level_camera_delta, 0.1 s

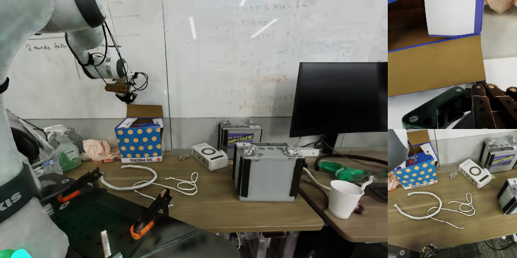R -412 167 1000, -7 91 40, -100 -9 3, 0. Camera 492, 0 31 95, 100 1 0

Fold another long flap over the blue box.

R522504469496502500501
